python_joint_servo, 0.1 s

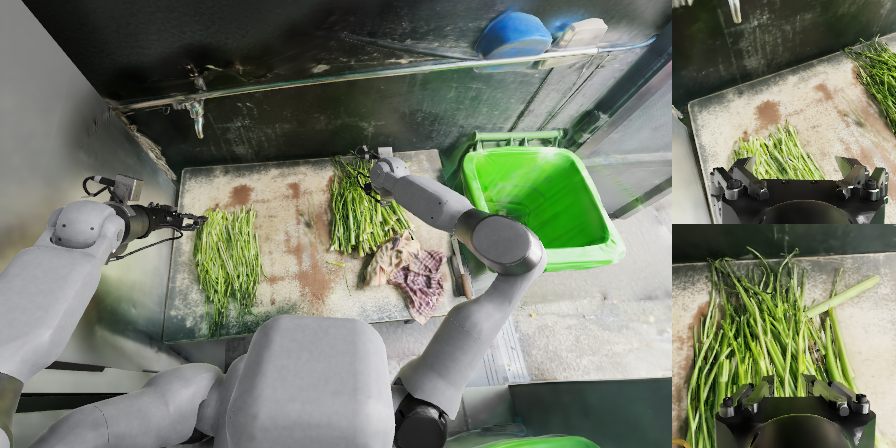R joints -125 -61 75 82 155 -35 34, 639 -159 102, 36 4 -93, 11 -99 0, 28. L joints 47 66 -10 -119 -133 33 24, 412 326 337, 52 -16 -84, -26 -97 3, 88. Camera 54 -50 1112, 41 1 -91, 6 -100 1
right.servo_j([-2.180, -1.072, 1.304, 1.438, 2.711, -0.604, 0.599])
right.gripper.move(0.028)
left.servo_j([0.822, 1.157, -0.177, -2.072, -2.319, 0.577, 0.410])
left.gripper.move(0.088)

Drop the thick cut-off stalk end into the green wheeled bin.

right.servo_j([-2.154, -1.082, 1.279, 1.494, 2.589, -0.576, 0.501])
